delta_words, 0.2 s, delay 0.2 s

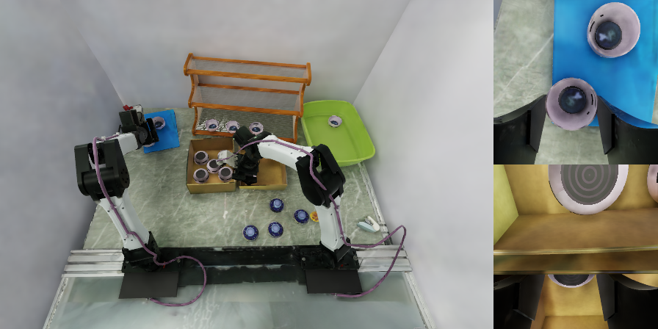R 22 826 458, -32 95 1, -2 -2 100, 64. L -429 803 631, -21 64 73, 95 -3 30, 64. Camera 854, 2 85 53, 100 -2 0

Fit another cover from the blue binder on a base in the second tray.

R left 1 up 6 tipaway 0 open 15 L right 75 up 68 near 27 tipnear 5 cw 3 tipright 18 close 15
